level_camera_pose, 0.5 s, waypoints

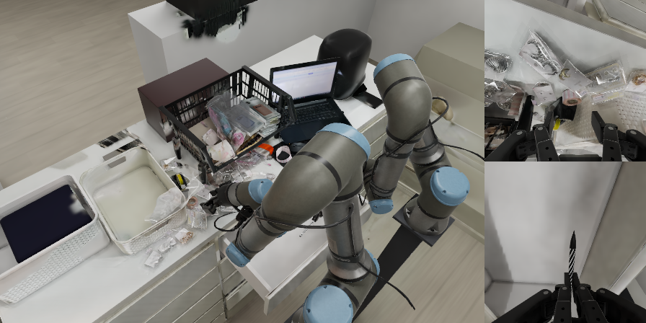R 290 1161 706, -33 88 -35, 73 0 -68, 6. L -128 1015 695, -62 70 36, -50 0 -86, 58. Camera 1538, 0 76 65, 100 0 0
R573790427467588465573500432006 L468754424438570536450500414058

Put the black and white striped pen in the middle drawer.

R573822427469588463577501436000
